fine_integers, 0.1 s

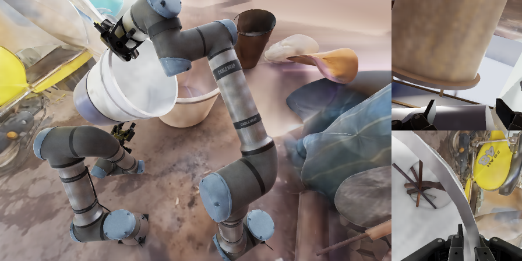R 479 248 725, 36 74 -57, 15 56 81, 9. L 500 344 284, 89 -40 23, 45 85 -27, 88. Camera -88 -49 1058, 56 2 -83, 0 -100 -2
47941,24850,72463,4367,25397,12865,890,50032,34407,28442,950,13580,-5939,8760

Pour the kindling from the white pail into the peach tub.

49162,24545,73995,4782,24753,13477,3,51414,28933,34537,-213,10929,-8788,8760
